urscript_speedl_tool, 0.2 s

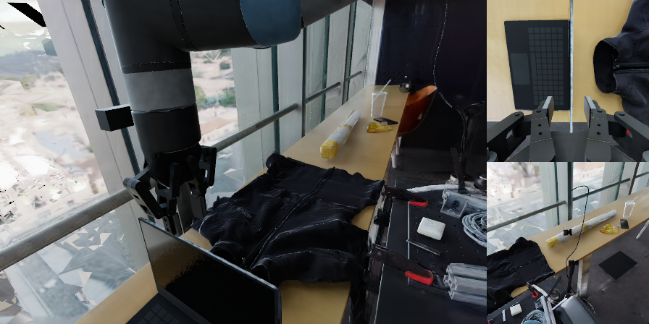R -99 202 280, -1 100 -3, 57 3 82, 39. Camera 474, -3 41 91, 100 8 0

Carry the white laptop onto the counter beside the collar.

speedl(in_tool([-0.002, -0.002, 0.001, 0.00, 0.00, 0.00]), a=5)
rq_move(139)
